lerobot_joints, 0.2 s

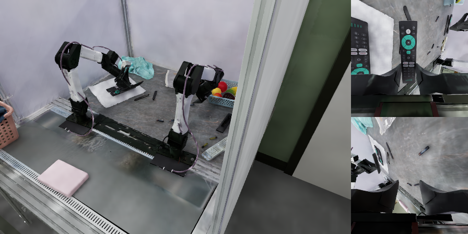R joints -7 103 74 -44 -43 12, 359 -235 116, 31 64 -71, -11 -71 -69, 61. L joints -1 92 57 -31 43 -7, 315 188 101, 31 -68 -66, -18 -72 67, 44. Camera -712 -644 902, 70 33 -64, 43 -90 0
{"right_j1.pos": -7.3, "right_j2.pos": 102.6, "right_j3.pos": 73.8, "right_j4.pos": -44.1, "right_j5.pos": -42.7, "right_j6.pos": 12.3, "right_grip.pos": 69, "left_j1.pos": -0.5, "left_j2.pos": 91.6, "left_j3.pos": 57.2, "left_j4.pos": -30.5, "left_j5.pos": 42.7, "left_j6.pos": -6.6, "left_grip.pos": 49}

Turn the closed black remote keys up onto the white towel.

{"right_j1.pos": -11.1, "right_j2.pos": 106.2, "right_j3.pos": 78.2, "right_j4.pos": -53.8, "right_j5.pos": -34.3, "right_j6.pos": 3.4, "right_grip.pos": 70, "left_j1.pos": -2.0, "left_j2.pos": 88.5, "left_j3.pos": 57.9, "left_j4.pos": -33.3, "left_j5.pos": 35.7, "left_j6.pos": -0.7, "left_grip.pos": 0}
